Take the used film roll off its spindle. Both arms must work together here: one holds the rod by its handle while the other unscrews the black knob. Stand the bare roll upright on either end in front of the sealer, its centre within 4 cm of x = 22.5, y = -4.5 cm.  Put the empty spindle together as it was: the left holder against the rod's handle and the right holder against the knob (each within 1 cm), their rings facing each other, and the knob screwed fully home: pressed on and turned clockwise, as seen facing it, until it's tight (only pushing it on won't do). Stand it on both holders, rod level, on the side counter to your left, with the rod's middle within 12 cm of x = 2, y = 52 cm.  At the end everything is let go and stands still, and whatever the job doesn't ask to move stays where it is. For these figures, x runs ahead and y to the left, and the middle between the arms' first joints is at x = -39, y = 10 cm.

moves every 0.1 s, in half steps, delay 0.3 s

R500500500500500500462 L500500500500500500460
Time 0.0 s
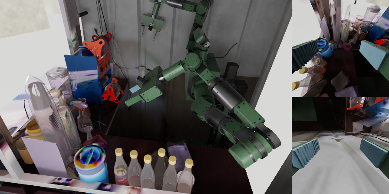C534 R503618631474596506405474515086e585554572 L481613418422561512513497599086e578598343

R498500500500500500462 L502496498500500500460
R498500500500500500478 L500494498500500502474
R500500498500500500495 L500496500500500502492
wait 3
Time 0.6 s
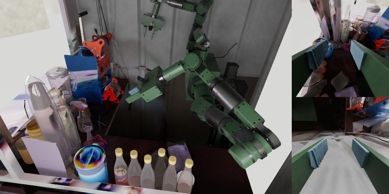C534 R503618631474596506405474514050e585554572 L481613418422561512513497599045e578598343

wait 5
L496500496496498500500e502490506
L482500490488494502500e500470516
L462500487478490507500e495448530
L446500489468488509500e487424546
L436502500458492509500e474406565
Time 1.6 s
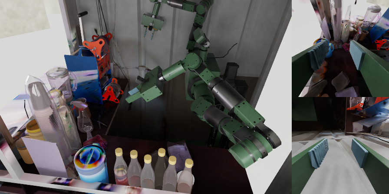C534 R503618631474596506405474514049e585554572 L479613417421560509511501599044e578594346

L426510520450500509500e454398581
L423520550446508509500e430398596
L424538582444518507500e407406610
L429560612444530503500e391420619
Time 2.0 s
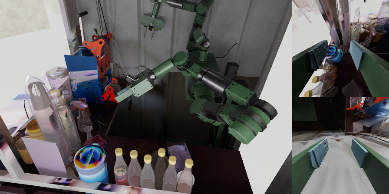C534 R503618631474596506405474514049e585554572 L466612418416553487505530595044e571578359

L443584635448540499500e381440623
L463606647456544495500e379462621
L485616642464544491500e387482613
L503612622474540489500e402498594
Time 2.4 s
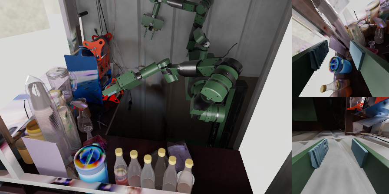C534 R503618631474596506405474514049e585554572 L451623441410542487520566572044e551561382

L512588594482532490500e428506570
L511554556490518494500e455506543
L506522520496506498500e482502518
L502506502
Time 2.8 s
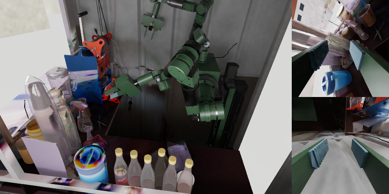C534 R503618631474596506405474514049e585554572 L450645468412547504543577548044e533558401

hold
hold
hold
L490502506498500500500e492502508
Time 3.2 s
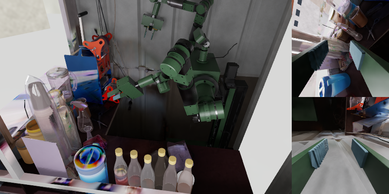C534 R503618631474596506405474514049e585554572 L451648470412548506545577545044e528558406

L464510521492502506500e469506537
L437526542486506512500e440516573
L418544568480512516500e416532606
L412566598476520519500e401554632
L421592628474528521500e397580648
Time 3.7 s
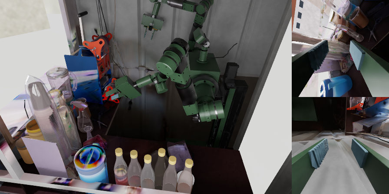C534 R503618631474596506405474514049e585554572 L444650475410544506542581540044e520561415

L444616655477536523500e402606660
L476632677480544520500e418624658
L514644688484550516500e439634647
L548638679490550514500e461632629
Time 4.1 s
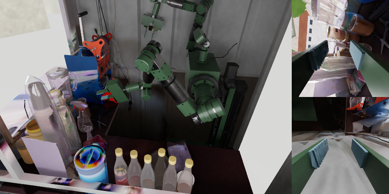C534 R503618631474596506405474514049e585554572 L427667502406529518532593518044e502576443

L570622656494546510500e481618608
L571596620498538506500e494592578
L548556571500522502500e499554546
L521522524500508500500e500520516
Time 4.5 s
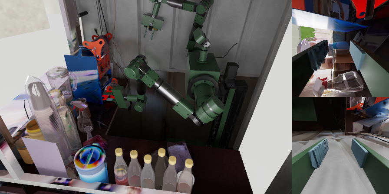C534 R503618631474596506405474514049e585554572 L435695540415522548525597500044e492600470

L504504504
hold
hold
hold
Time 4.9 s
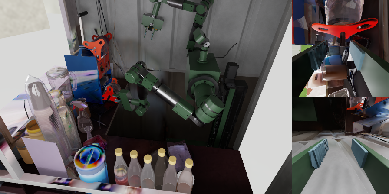C534 R503618631474596506405474514049e585554572 L441702548420521557524597497044e490611478

L482510514e494514500
L441526543e480542494
L413536558500502500500e472564489
L429532542e478552491
L470516515e490524496
L496506504
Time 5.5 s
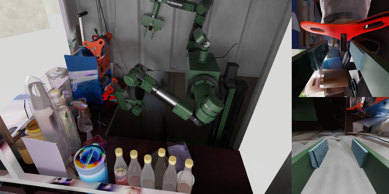C534 R503618631474596506405474514049e585554572 L430706557421520558523597497044e489615477

hold
hold
hold
hold
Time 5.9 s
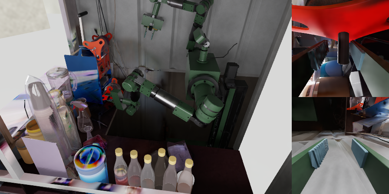C534 R503618631474596506405474514049e585554572 L425708559421520557522597498044e486620477

L500500498500500500460
L500500500500500500460
L500500500500500500472
L500498500500500500483
L500500500500500500483
L500500500500500500483
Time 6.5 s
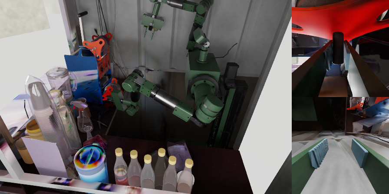C534 R503618631474596506405474514049e585554572 L426709558421521557523597497018e486620477

L502480500
L506460500
L538440495e503452476
L568428490e507442472
L542456493
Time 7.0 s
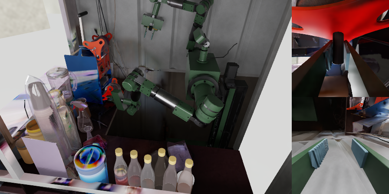C534 R503618631474596506405474514049e585554572 L427706558421522557524597495018e487617475

L506488498
L498496500
hold
hold
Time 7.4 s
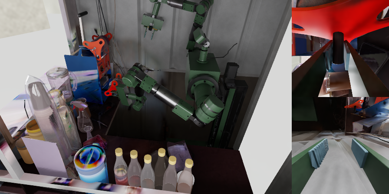C534 R503618631474596506405474514049e585554572 L436698557421522557523597495018e488610473

hold
L498498500504502500490e496502494
L494492498508504500490e490506484
L492486494514506500490e481512470
L490480490522508499490e473522457
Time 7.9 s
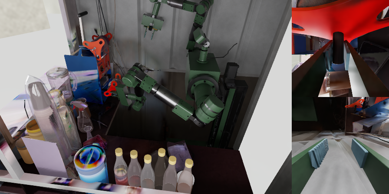C534 R503618631474596506405474514049e585554572 L436697557422521558523597496018e487611471

L488480484528510499490e467530445
L489480478532514499490e464536437
L493482470534516497490e466540427
L499486460534518497490e468544421
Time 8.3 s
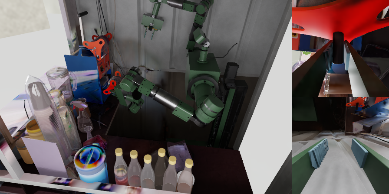C534 R503618631474596506405474514049e585554572 L434693555425512565524597510018e482614463

L505490452532518497490e472548419
L511498448530520495490e476548419
L517504446528520493490e482548420
L523508445524520493490e488546426
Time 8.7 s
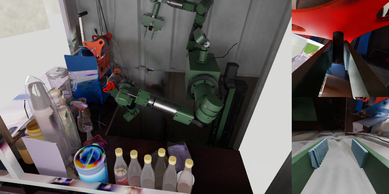C534 R503618631474596506405474514049e585554572 L434689548434495575529591531018e476623448

L525510447520518494490e492540436
L523510453516516496490e495534446
L521508465512512498490e497528460
L514508480506506498490e499516478
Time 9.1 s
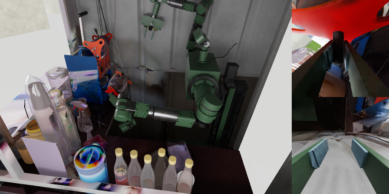C534 R503618631474596506405474514049e585554572 L438690536445484582539582542018e473632433

L506504492e500506490
hold
hold
hold
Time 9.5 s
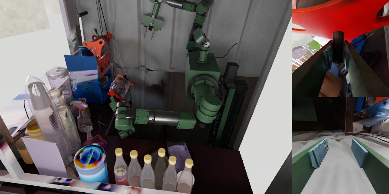C534 R503618631474596506405474514049e585554572 L441691532449480584543579545018e473636427

hold
hold
hold
hold
R492506494498498500500e496500502
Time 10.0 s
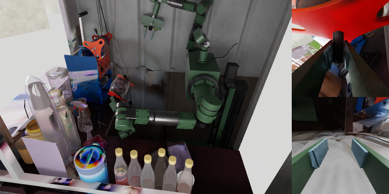C534 R503618631474596506405474514049e584554573 L441691531450480584543579545018e473636426

R473522475492494502500e486498506
R453544447482486504500e476498513
R436564423474480505500e462498521
R428576404468480507500e453498525
R425580388462482509500e447500527
R427578378458484509500e441502531
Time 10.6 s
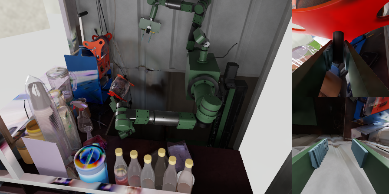C534 R493627620472596492404472508049e579554575 L441691531450480584543579545018e473636426

R431572376456488509500e437506536
R439566379456492509500e437508536
R447556391458498509500e441512533
R454548405460504507500e445514531
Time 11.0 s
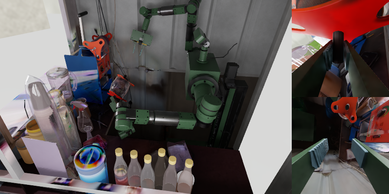C534 R477643594467585460406467506049e568555581 L441691531450480584543579545018e473636426

R462540421466506505500e449514529
R471530441474506503500e459512525
R479522458480506500500e468510519
R487512478488506500500e482506510
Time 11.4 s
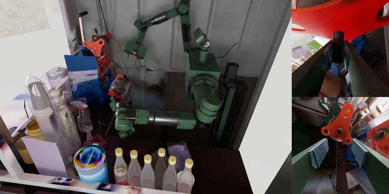C534 R467654573462568437408464517049e557557588 L441691531450480584543579545018e473636426

R496504492e494502502
hold
hold
hold
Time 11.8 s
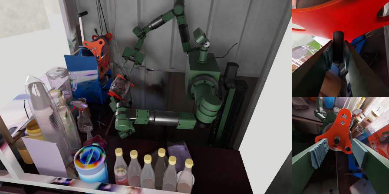C534 R464657567459561432409466523049e551559591 L441691531450480584543579545018e473636426

hold
R490522480e484508502
R475564443496502504500e456524507
R477572439496502504500e452528507
R491538472e476514503
R498508496
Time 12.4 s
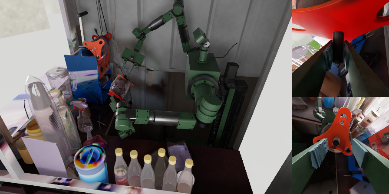C534 R461663561457560432410463524049e549560591 L441691531450480584543579545018e473636426

hold
hold
hold
R500500500500502500460
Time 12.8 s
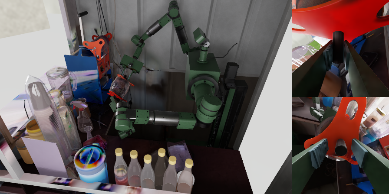C534 R460668557458559432410464524049e544563591 L441691531450480584543579545018e473636426

R500500500500502500460
R500500500500500500468
R502500500500500500483
R500500500500500500483
R500500500500500500483
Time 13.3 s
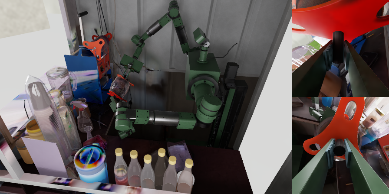C534 R460668557457559432410464525018e544563591 L441691531450480584543579545018e473636426

R500500500519472532490
R500500500540446563490
R500500500544442569490
R500500500544440569490e501494524
R500500500544440569490e499492532
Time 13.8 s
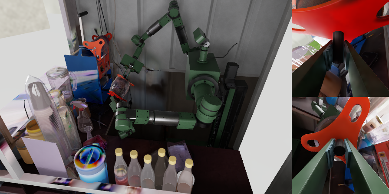C534 R460668557457559432420441499018e544562592 L441691531450480584543579545018e473636426

R500498500542442569490
R500500500542442567490
R500500500544442567490
R508488514523468537490e511488526
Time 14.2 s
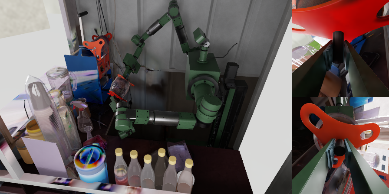C534 R460667557457559432474419447018e545562594 L441691531450480584543579545018e473636426

R517476528504494506490e521478540
R529458547
R537444561
R521464538
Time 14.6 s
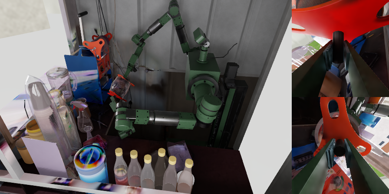C534 R462665560457559431513429431018e547560597 L441691531450480584543579545018e473636426

R504490508
hold
hold
hold
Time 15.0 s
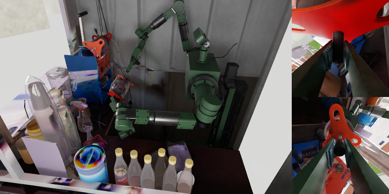C534 R466658568457559432513430430018e553556602 L441691531450480584543579545018e473636426

R498508502502498500490e494504500
R492528510510492500490e478512495
R485554522522482499490e458524489
R479580535532474499490e442538481
R473598545540468497490e429550476
R473612555546464495490e421562472
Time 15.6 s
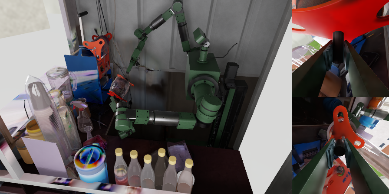C534 R465664570461565434518435426018e547559600 L441691531450480584543579545018e473636426

R472618565550458495490e419574468
R470620571552454493490e421584466
R470616569550452493490e425588466
R468606567548452493490e435590466
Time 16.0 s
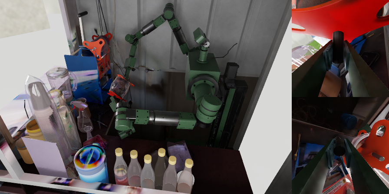C534 R459687581480585452539462416018e533571595 L441691531450480584543579545018e473636426

R467590559544456495490e447586467
R469576549540458495490e457578471
R473560537532466495490e467568477
R477544525522474495490e478552483
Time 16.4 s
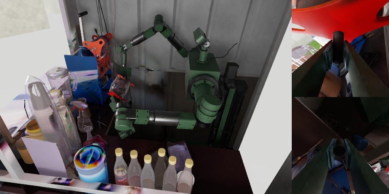C534 R451709596496598482567489427018e519589588 L441691531450480584543579545018e473636426

R486524514514484498490e488532490
R496510504506494500490e496510496
hold
hold
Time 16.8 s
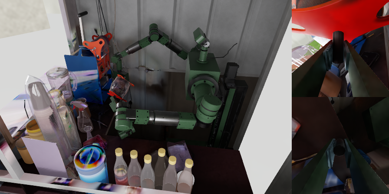C534 R447718602500600499580500440018e513600584 L441691531450480584543579545018e473636426

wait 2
R500502500
R500504500
R500504500
R500504500
R500506502e500512486
R500506500e500514484
R502504502
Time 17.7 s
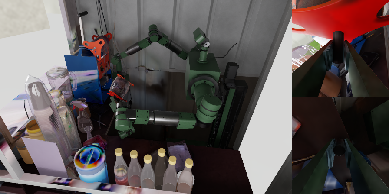C534 R446719602500600500581500441018e513601583 L441691531450480584543579545018e473636426

R500504500
R500504500
R500506500
R500506500
